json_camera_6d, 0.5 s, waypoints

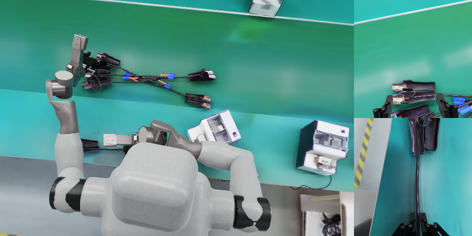R -215 129 1215, -51 26 82, -2 -96 29, 7. L -338 -258 1230, 27 -54 80, 94 34 -9, 70. Camera 1217, 1 -31 -95
{"right": {"position": [-0.215, 0.129, 1.215], "rotation": [-0.857, -0.133, -0.497, -0.020, -0.956, 0.292], "gripper": 0.007}, "left": {"position": [-0.338, -0.258, 1.230], "rotation": [0.226, -0.773, -0.592, 0.937, 0.339, -0.085], "gripper": 0.070}}

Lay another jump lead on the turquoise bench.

{"right": {"position": [-0.212, 0.125, 1.204], "rotation": [-0.859, -0.119, -0.497, -0.033, -0.958, 0.286], "gripper": 0.019}, "left": {"position": [-0.337, -0.256, 1.231], "rotation": [0.251, -0.779, -0.574, 0.925, 0.368, -0.094], "gripper": 0.062}}
